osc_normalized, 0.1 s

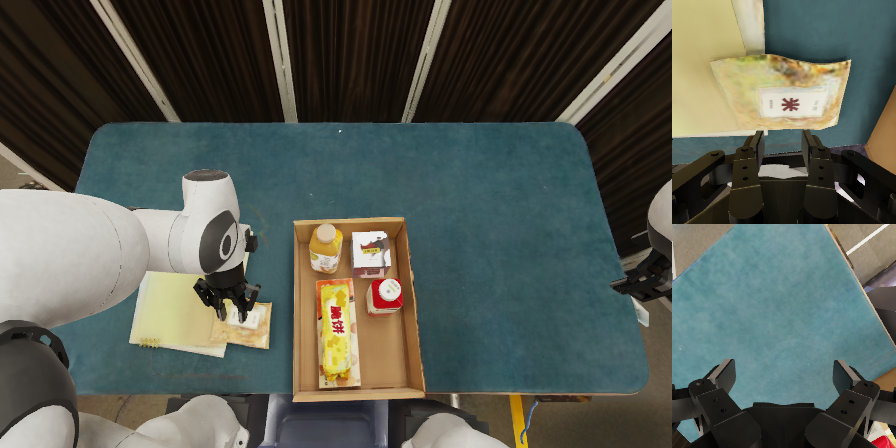R 332 -458 321, 0 0 -100, -85 53 0, 85. L 236 216 74, -58 -2 -81, -4 -100 5, 35. Camera 154 -7 870, 36 2 -93, 7 -100 1

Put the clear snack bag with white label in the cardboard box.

[0.000, 0.000, 0.000, 0.000, 0.000, 0.000, -1.00, 0.000, 0.000, 0.000, 0.000, 0.000, 0.000, 0.17]
